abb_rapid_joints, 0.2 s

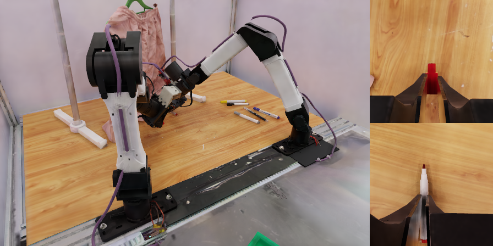R joints 37 123 79 0 18 16, 446 -15 19, 72 18 -67, 24 -97 -1, 8. L joints -25 90 42 1 29 52, 312 94 49, 32 -70 -64, -94 -15 -30, 13. Camera -422 409 532, 74 -43 -52, -50 -86 0
T_ROB_R: MoveAbsJ [37.4,122.9,79.2,-0.1,17.8,16.0], vmax, fine, tool0;
T_ROB_R: g_MoveTo 8.1;
T_ROB_L: MoveAbsJ [-25.0,90.2,42.0,0.8,29.5,52.1], vmax, fine, tool0;
T_ROB_L: g_MoveTo 12.8;

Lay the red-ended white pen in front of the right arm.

T_ROB_R: MoveAbsJ [37.5,122.0,79.8,-1.7,17.9,16.1], vmax, fine, tool0;
T_ROB_R: g_MoveTo 0.0;
T_ROB_L: MoveAbsJ [-26.5,92.9,40.0,12.7,36.3,60.9], vmax, fine, tool0;
T_ROB_L: g_MoveTo 0.0;
